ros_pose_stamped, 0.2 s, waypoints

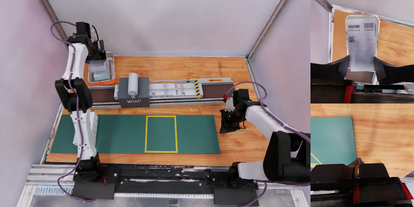R 223 -280 39, 18 16 -97, 3 -99 -16, 3. L 573 390 143, 57 12 -81, 21 -98 0, 79. Camera -111 20 855, 50 4 -86, 5 -100 -2
right_pose: {position: {x: 0.2225, y: -0.2805, z: 0.0386}, orientation: {x: -0.992, y: -0.008, z: -0.091, w: 0.081}}
right_gripper: {position: 0.0025}
left_pose: {position: {x: 0.5727, y: 0.3898, z: 0.1429}, orientation: {x: -0.946, y: -0.101, z: -0.307, w: 0.032}}
left_gripper: {position: 0.0794}

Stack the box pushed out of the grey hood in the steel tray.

right_pose: {position: {x: 0.2226, y: -0.2805, z: 0.0386}, orientation: {x: -0.992, y: -0.007, z: -0.091, w: 0.081}}
right_gripper: {position: 0.0026}
left_pose: {position: {x: 0.5787, y: 0.3879, z: 0.1413}, orientation: {x: -0.939, y: -0.101, z: -0.328, w: 0.034}}
left_gripper: {position: 0.0665}
